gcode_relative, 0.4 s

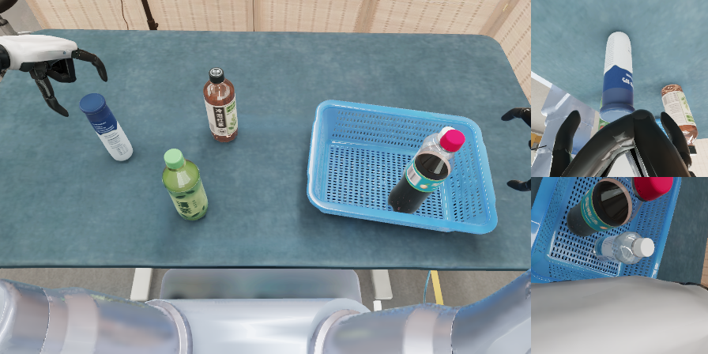R 317 -399 216, 47 32 -83, 83 18 53, 96, tips -16 77 132, -24 158 132, -27 83 82, -42 84 70, -57 82 62. L 438 351 182, -27 -50 -83, 89 -47 -1, 93, tips 21 74 134, 32 155 133, 32 80 79, 45 82 66, 61 82 59. Camera -12 -8 666, 51 1 -86, 4 -100 1

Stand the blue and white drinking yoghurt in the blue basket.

T2 G91 G1 X-5.0 Y-10.9 Z-16.7 A-0.1 B0.0 C0.1 S87.5
